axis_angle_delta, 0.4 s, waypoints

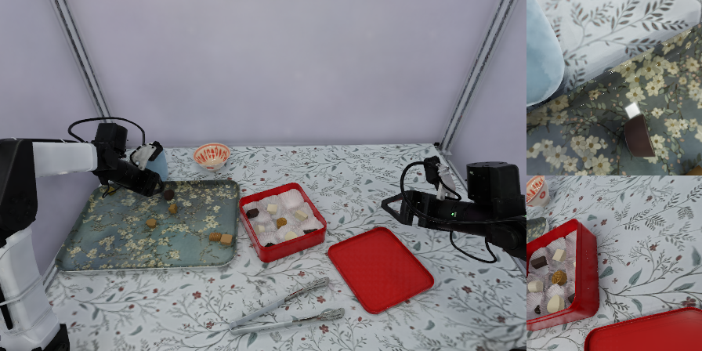R 315 -259 160, 67 53 -52, 29 -83 -48, 92. L 479 359 73, 52 -25 -82, -44 -90 0, 56. Camera -160 14 667, 75 4 -66, 3 -100 -3

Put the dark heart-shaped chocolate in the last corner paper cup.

right position: 0.0 0.0 0.0
left position: 0.2 -1.2 0.4; rotation: 0.57 0.16 -0.81 25.3; gripper: 5.6
